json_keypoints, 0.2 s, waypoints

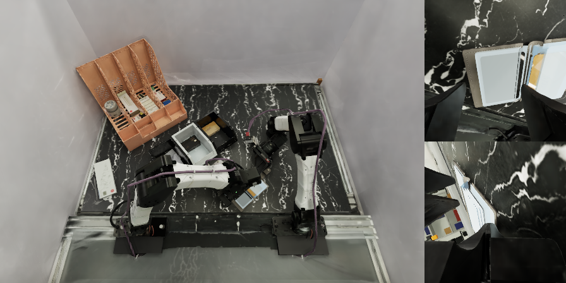R 226 -162 12, -50 71 -51, 31 -40 -86, 0. L 124 -68 31, 28 0 -96, 62 -76 18, 70. Camera -182 10 962, 51 1 -86, 0 -100 -2
{"right": {"points": [286.0, -246.8, 73.2, 223.3, -158.2, 21.1, 229.6, -166.2, 3.8]}, "left": {"points": [90.3, -67.4, 146.6, 151.8, -102.3, 39.8, 96.2, -33.6, 23.1]}}

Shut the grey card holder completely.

{"right": {"points": [287.9, -247.3, 70.0, 225.5, -160.1, 15.4, 232.4, -168.0, -1.6]}, "left": {"points": [89.2, -65.8, 136.0, 151.7, -102.2, 30.2, 96.2, -33.3, 12.2]}}
